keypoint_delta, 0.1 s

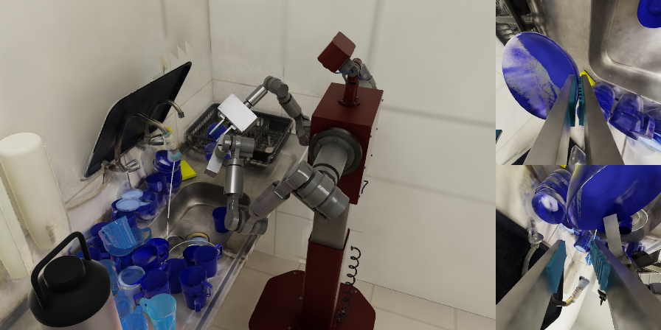R -125 834 1418, -71 57 -42, 69 43 -59, 29. L -134 924 1361, -21 72 66, -36 57 -73, 3. Camera 1207, 0 56 83, 100 0 0

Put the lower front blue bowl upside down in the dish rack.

R497504503498499501505502496 L500500500502498503499503497
